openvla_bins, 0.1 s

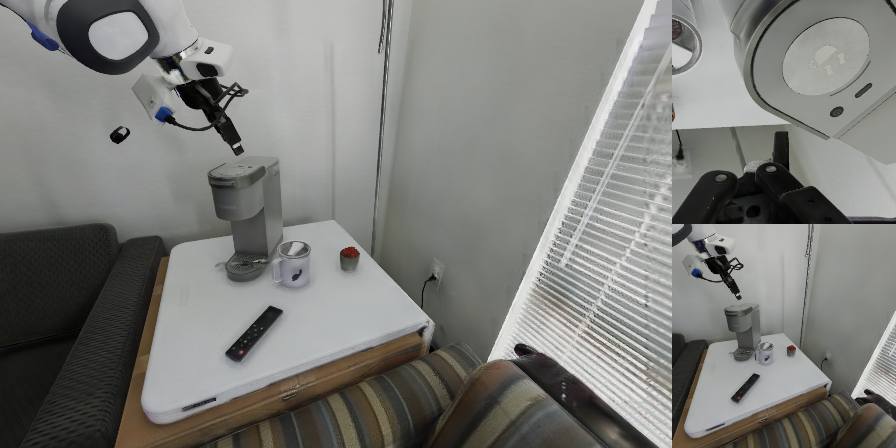R -240 -185 631, 14 54 83, -59 -63 50, 65. Camera 500, 3 -89 -45

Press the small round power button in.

128 128 126 128 128 128 219
